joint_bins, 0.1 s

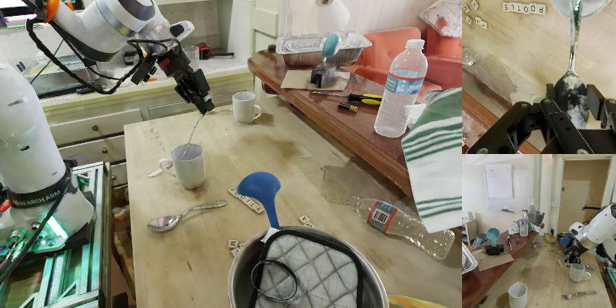R joints 24 -25 -2 -161 -55 140 41, 402 71 182, 42 -38 -82, -27 81 -52, 40. Camera 254 -590 496, 25 78 -57, 94 -33 -5

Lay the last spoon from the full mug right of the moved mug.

129 126 127 128 129 127 127 0
